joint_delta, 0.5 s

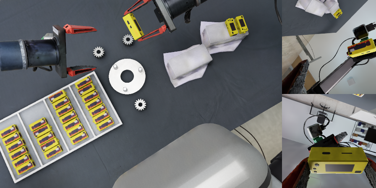R joints 40 121 -67 60 -30 95, 444 -127 365, 13 96 -25, -95 5 -30, 60. L joints -45 153 -93 -56 53 -72, 452 -8 356, -26 -85 -47, 61 -52 60, 86. Camera 217 8 919, 15 -10 -98, -55 -84 0

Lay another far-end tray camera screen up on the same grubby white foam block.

R580492534292449786487 L442535460562592485501
